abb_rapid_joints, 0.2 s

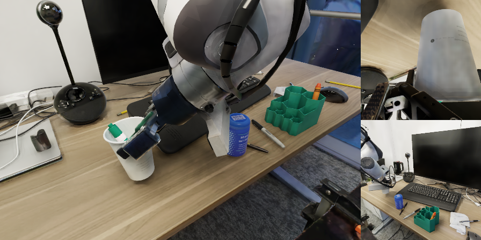R joints 38 42 -5 -104 128 163 -138, 600 386 107, 46 55 -70, -76 65 2, 83. Camera 252 455 368, 75 -39 -54, -48 -87 -4
MoveAbsJ [38.1,42.2,-5.2,-104.1,128.4,162.5,-137.9], vmax, fine, tool0;
g_MoveTo 82.9;

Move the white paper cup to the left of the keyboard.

MoveAbsJ [39.0,45.6,-6.5,-101.1,131.8,161.3,-140.5], vmax, fine, tool0;
g_MoveTo 82.7;
